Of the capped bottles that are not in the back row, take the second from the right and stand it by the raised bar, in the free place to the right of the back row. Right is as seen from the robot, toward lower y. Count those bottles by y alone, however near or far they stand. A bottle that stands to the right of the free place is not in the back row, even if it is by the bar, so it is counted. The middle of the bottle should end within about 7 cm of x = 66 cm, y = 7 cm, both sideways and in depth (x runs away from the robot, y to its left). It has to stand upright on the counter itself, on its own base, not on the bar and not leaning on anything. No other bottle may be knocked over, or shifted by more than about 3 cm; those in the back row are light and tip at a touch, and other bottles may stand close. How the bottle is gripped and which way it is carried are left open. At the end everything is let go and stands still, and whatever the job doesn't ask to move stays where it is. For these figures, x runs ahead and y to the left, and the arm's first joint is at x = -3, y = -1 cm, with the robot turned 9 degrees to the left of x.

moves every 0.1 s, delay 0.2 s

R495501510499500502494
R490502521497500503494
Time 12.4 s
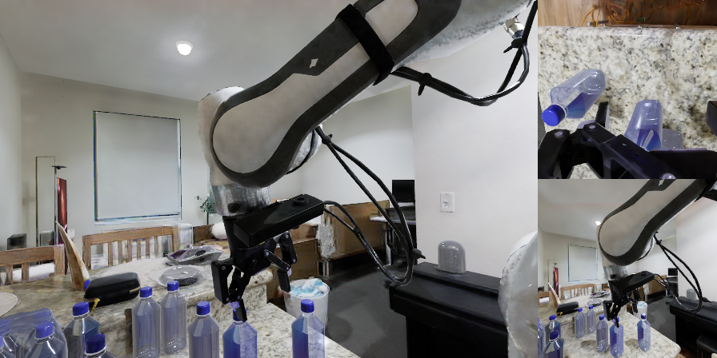C499 R498552362517597515422523442087e585449296

R483503534495500506488
R478503544493500508493
R478503543492500507495
R476504543491500508500
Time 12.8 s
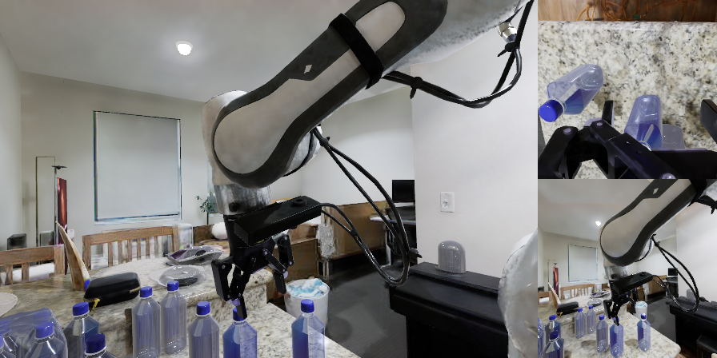C499 R496553367514598514421519442076e584449298

R475505540491500508500
R475504537492499508500
R480503528494499506500
R482502524495499505500
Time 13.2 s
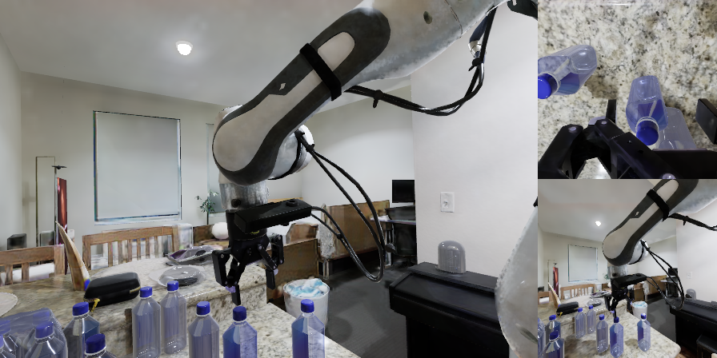C499 R491554378507600507419510442074e577447307

R483501521496499504500
R485501519497499504500
R486501518498499504500
R488501517498499503500
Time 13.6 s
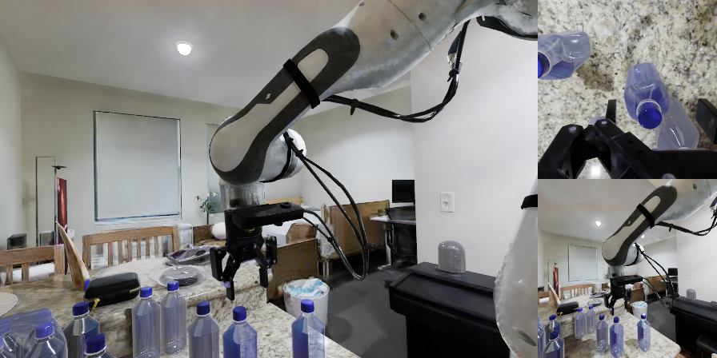C499 R488556385504600503419505442074e573446313

R489500515498499503500
R490499514498499503500
R490499514498499503500
R490500514498499503500
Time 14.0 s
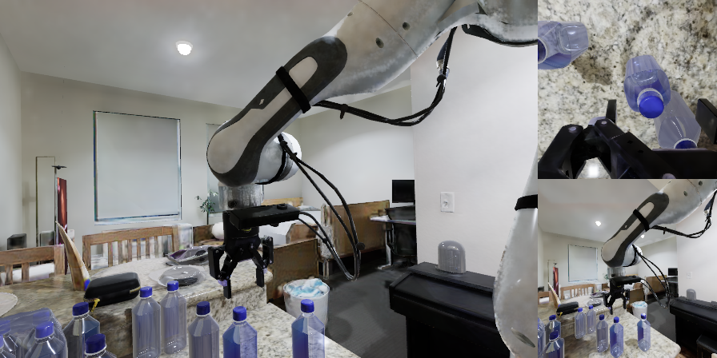C499 R486557388503600502419503442074e570446316

R492499512498499503500
R493499509499499503500
R494498507499499503500
R495498505
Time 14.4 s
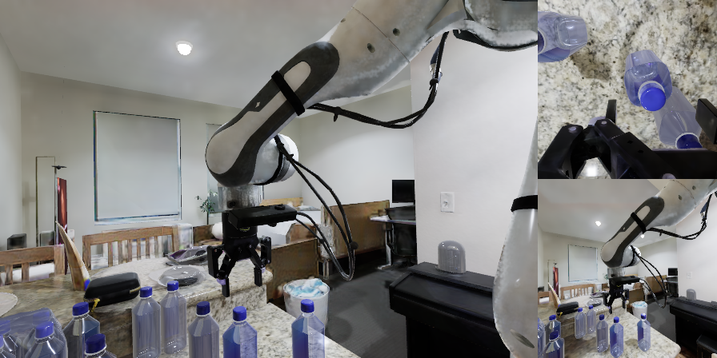C499 R485557390502600501419502442074e569446318

R495497505
R495497505
R496498505
R498499503
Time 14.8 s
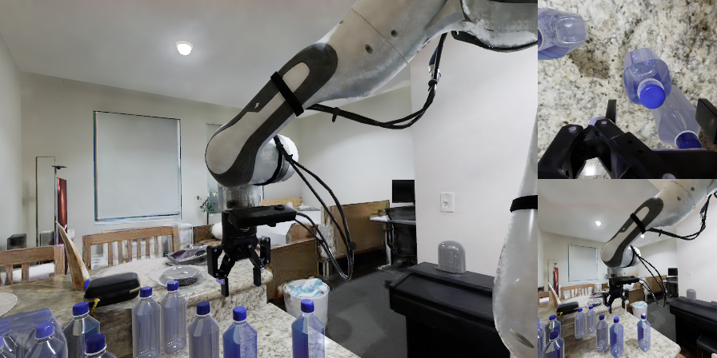C499 R484557391501600500419501442074e568446319

R499500502
hold
hold
hold
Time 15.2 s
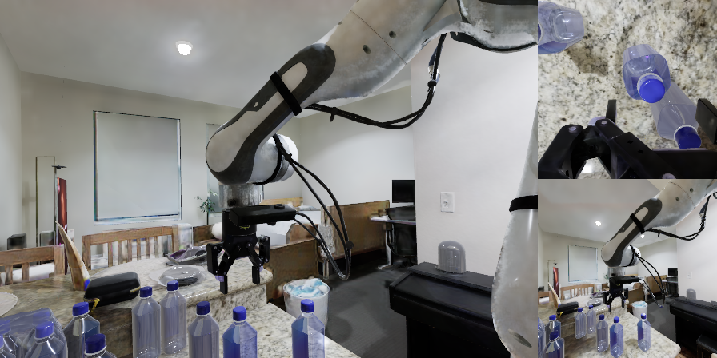C499 R483557392500600500419500441074e568446319

hold
R499510499500501500494
R499521499500501500494
R499531498500501500489
R500537496500501499494
R501537495500500499495
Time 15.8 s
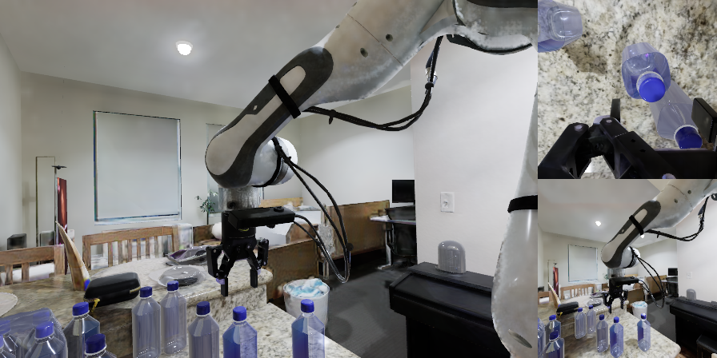C499 R483559393499600500419499441066e567447321

R501534495
R501522495
R502512495
R502505496502500499460
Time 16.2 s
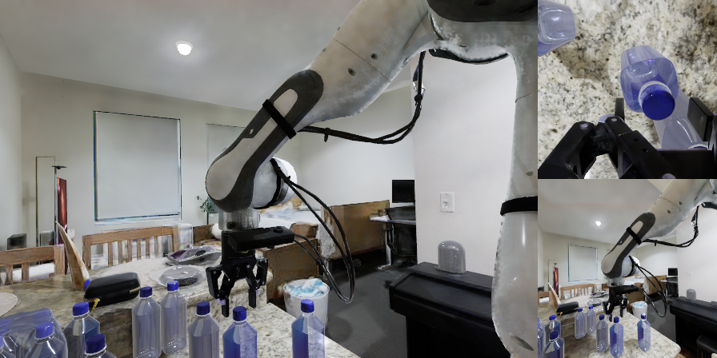C499 R482569393499600498419499441061e563447325

R502502496502500499460
R503502496502500499460
R503502495502500499460
R503502495502500499463
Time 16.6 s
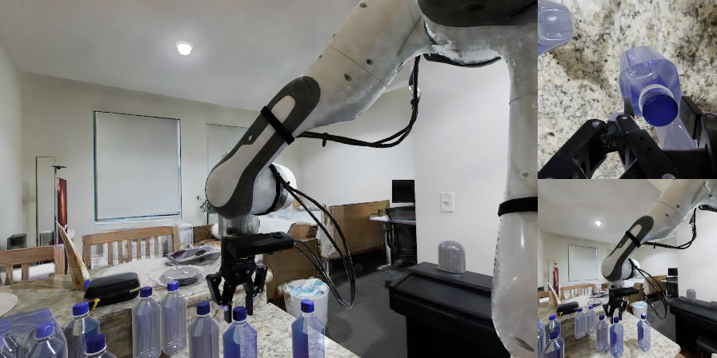C499 R482571393499600498419498441042e562448326

R503502495502500499469
R503502495502500499469
R504502495502500499470
R504495496
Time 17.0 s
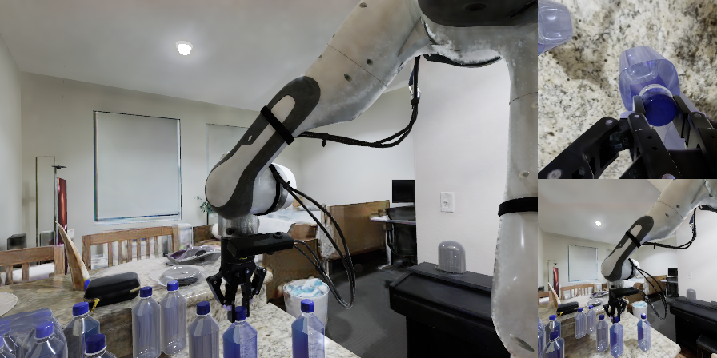C499 R482571393499600498419498441030e562448326

R504488496
R504478497
R504467499
R504467500
